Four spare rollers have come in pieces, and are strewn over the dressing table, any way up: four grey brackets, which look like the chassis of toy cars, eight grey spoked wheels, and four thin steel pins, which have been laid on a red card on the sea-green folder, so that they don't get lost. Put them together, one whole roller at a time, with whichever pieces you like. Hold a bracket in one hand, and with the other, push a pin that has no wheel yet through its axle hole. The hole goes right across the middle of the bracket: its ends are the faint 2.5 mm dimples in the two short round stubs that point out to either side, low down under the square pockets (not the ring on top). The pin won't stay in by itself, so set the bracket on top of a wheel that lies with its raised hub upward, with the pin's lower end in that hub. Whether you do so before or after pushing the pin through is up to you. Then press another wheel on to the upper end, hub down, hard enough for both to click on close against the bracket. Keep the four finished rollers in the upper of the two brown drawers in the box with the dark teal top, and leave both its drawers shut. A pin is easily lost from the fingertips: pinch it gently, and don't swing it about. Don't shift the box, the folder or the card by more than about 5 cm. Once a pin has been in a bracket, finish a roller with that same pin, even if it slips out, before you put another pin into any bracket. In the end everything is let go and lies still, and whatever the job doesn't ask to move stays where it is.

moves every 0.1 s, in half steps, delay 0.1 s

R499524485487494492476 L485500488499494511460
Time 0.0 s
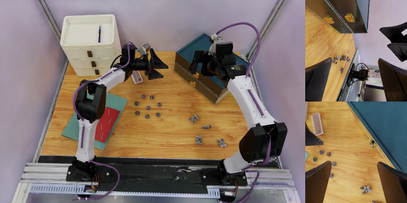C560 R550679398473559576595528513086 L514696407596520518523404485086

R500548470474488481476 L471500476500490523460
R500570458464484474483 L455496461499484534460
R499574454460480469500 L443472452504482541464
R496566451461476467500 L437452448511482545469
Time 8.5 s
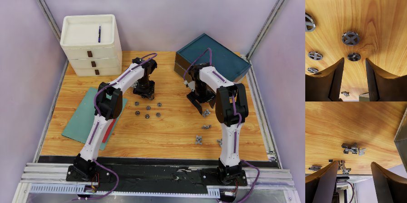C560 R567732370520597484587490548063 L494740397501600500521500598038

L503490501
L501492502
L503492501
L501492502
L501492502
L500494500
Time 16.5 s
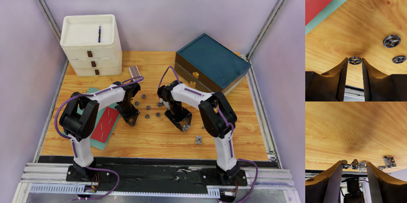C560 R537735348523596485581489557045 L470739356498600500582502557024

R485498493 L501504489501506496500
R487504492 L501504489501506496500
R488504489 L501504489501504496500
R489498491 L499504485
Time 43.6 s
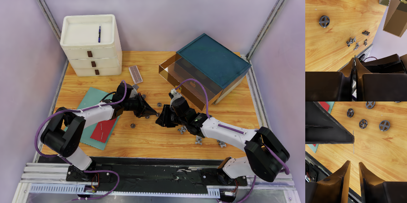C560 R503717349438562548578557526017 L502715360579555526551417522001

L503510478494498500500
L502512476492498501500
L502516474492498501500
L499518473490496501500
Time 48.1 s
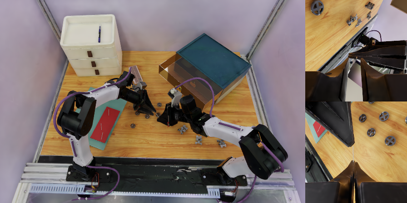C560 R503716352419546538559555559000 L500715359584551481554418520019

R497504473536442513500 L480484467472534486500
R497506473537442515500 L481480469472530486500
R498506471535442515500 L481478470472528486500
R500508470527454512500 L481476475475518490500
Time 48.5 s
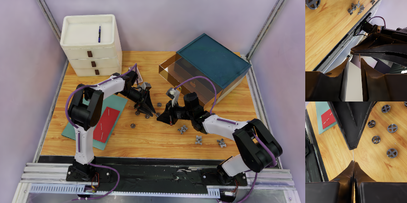C560 R502716352410536524540547578000 L499715357581546464554418517019

R500506470517468507500 L483476476480510492500
R501500472512480504500 L484474478483504493500
R502502476508486504500 L487474487485500493500
R502504480505490502500 L491478493487500494500
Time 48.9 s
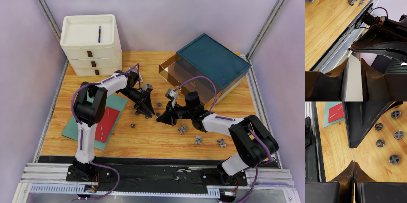C560 R502716351407532517530544585000 L498715355580544458554418517019

R502506482504492501500 L492478494487498494500
R505508484503494501500 L492482496488498496500
R506510485 L495488498490498497500
R503504490 L497494499493500498500
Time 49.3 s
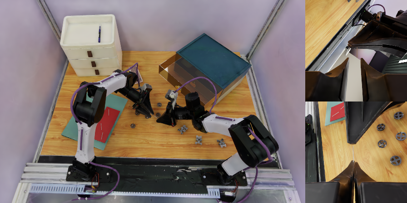C560 R502717349406531514527542587000 L497712355581540457552417520019

hold
R501496502
hold
hold
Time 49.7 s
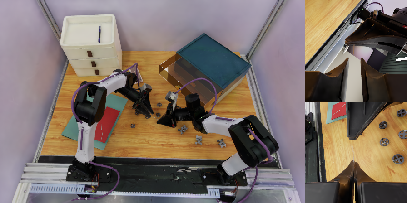C560 R502717348406531514526542587000 L497712355581539456552417522019

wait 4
L507506495503498501500
L512510492503496501500
L513510489
L514504487
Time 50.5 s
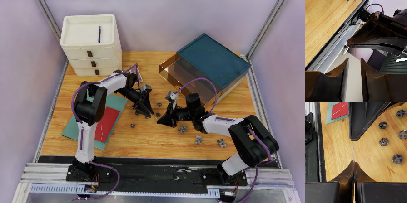C560 R502717349406531514526542587000 L497715355581539457552418524019

L519494489
L521490486506500500500
L522488484506500500500
L522486484506500500500
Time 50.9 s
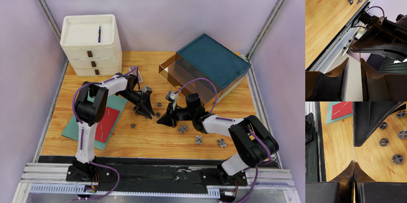C560 R502717349406531514526542587000 L499717354582539458552418524019

L521486482
L518484483
L511482488
L507482489
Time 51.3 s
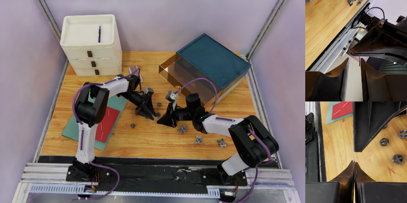C560 R502717349406531514526542587000 L501717353582540458552418525019

L507482489
L505480490
L505482490
L504490494
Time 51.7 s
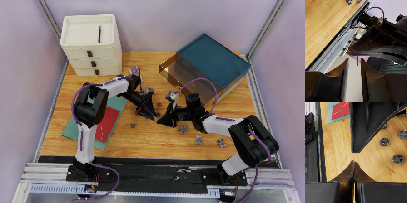C560 R502717349406531514526542587000 L501715352582540458552418523019

hold
L500508500
L497510499
L498508501
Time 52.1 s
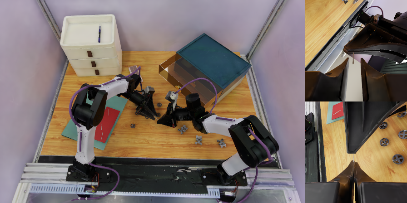C560 R502717349406531514526542587000 L502714352582540459552417522019

L498508501
L498508501
L498506501
L498506501
L500506500
L500504500
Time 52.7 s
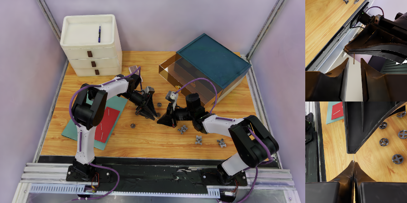C560 R502717349406531514527542587000 L502714352582541459552417522019

L500504500498500501494
L500504500498500501494
L500504500498500501490
L500504500498500501492
L500504500498500501494
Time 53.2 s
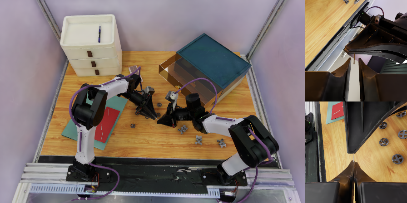C560 R502717349406531514527542587000 L502714352582541459552418522005

L500504500498500501495
hold
hold
hold
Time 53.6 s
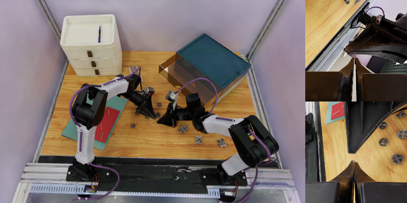C560 R503717349406531514527542587000 L502715352581541459552418522000

hold
R497498499500500500530 L501500502499500498504
R497498499500500500530
R498498501500500500523
L501494502
L501492502
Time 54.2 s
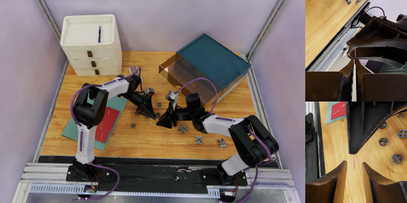C560 R503717349406531514527542587030 L502716352581541458553418523000

L501492502
L501492502
L501492502
L501492502
L501494502
L501494502
L501494502
L501494502
L500494500
L500494500
L500494500
L500496500
L500496500
L500496500
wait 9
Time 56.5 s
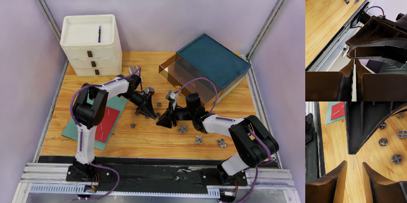C560 R503717349406531514527542586030 L502715352582540458552417522000

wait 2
L478492510
L458482521
R508502499497502491532 L453482525500492513500
R515506499493504481532 L455494524496482525500
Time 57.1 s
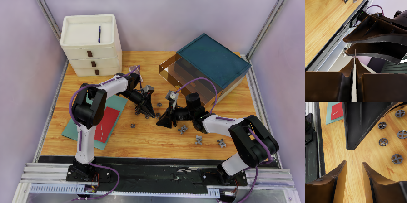C560 R503717349406532514528543586039 L499711355583540460550416520000

R523508498491504474523 L464510512490474539500
R528516497491504467500 L473514507489470548500
R537530491486506460500 L477520512490466552500
R542538486482506455500 L476526521492462556500
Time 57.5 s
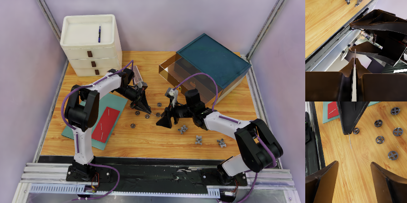C560 R505715351412544517537542583061 L495707357579553470560425528000

R545540484480506450500 L474534524490460556500
R547538484480506448500 L472536524491458558500
R550538480479506444500 L472538524491458558500
R553544475477506440500 L472536524491456558500
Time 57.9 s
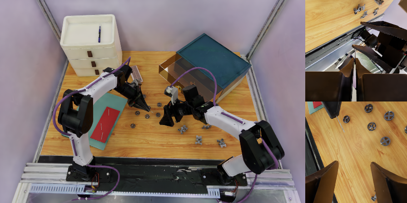C560 R510715352422560518548539579061 L492707360572567480568438539000

R556548472475506439500 L471536525492456558500
R558554472471506436500 L474532522492458558500
R562558472470506436500 L473528520492458558500
R562554472470506436500 L472522522492458558500
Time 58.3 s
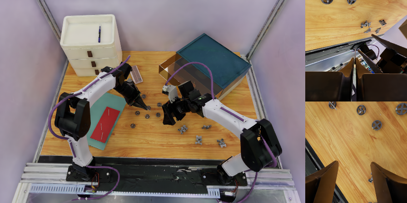C560 R515717351440579516561532572061 L490709362558581490572455552000

R564550471471506436500 L470520523494456557500
R562546470471506436500 L468518524495456559500
R562546470471506436500 L465520523495456559500
R564546470470508436500 L463520521495456559500
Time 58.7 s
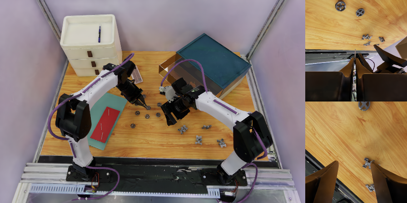C560 R521720351463592510571522567061 L488708365541591497570470564000

R564546470470510436500 L462526519494460555500
R563542468470510436500 L463534515491462554500
R551534470475508452500 L468542511490472544500
R546530469477506453500 L469548509489474542500
